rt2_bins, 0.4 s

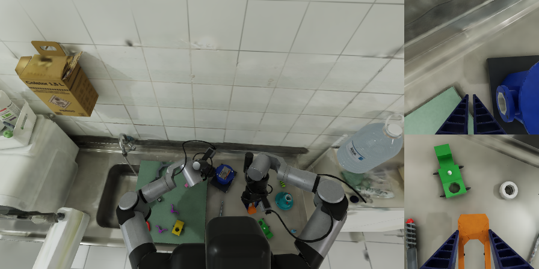R 255 -179 63, -48 -1 -87, -26 96 13, 43. L 475 10 46, 41 -38 -83, -60 -80 7, 9. Camera 58 50 1170, 48 0 -88, -2 -100 -1

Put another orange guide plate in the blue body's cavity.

0 151 124 142 159 136 83 255 128 128 128 128 128 128 234
